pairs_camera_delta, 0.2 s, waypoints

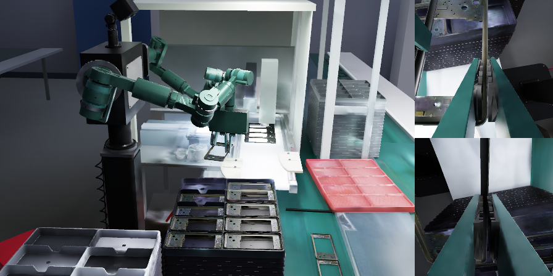R 83 44 1766, -1 94 34, 96 10 -26, 5. L 24 16 1823, -17 94 -31, -96 -9 26, 5. Camera 961, 0 -94 -34

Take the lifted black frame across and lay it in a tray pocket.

R: position x=+1 y=+0 z=-1 rotation rx=+0.0 ry=+0.6 rz=+0.1 grip=-5 | L: position x=+0 y=+0 z=+0 grip=+25
